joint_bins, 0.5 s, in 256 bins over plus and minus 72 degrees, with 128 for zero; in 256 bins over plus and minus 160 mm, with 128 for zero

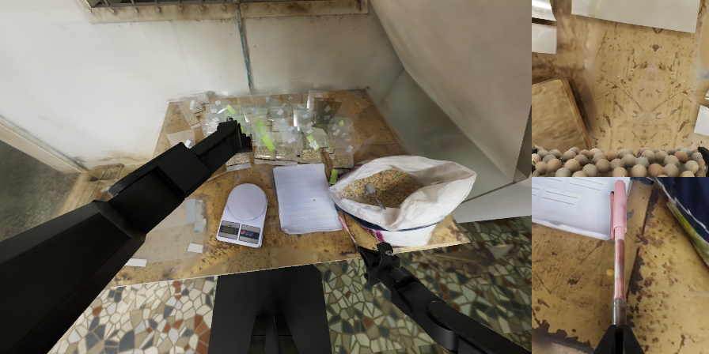R joints 31 48 32 -98 -32 -15 -5, 294 -297 31, 73 24 -64, 35 -94 4, 4. L joints 43 -11 -53 55 49 43 -63, 663 148 83, 23 4 -97, 20 -98 1, 86. Torso joints 15. Base. Camera 216 22 642, 51 0 -86, 1 -100 0

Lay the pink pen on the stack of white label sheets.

97 103 139 126 142 122 160 0 121 116 138 135 130 137 130 114 128 128 128 128
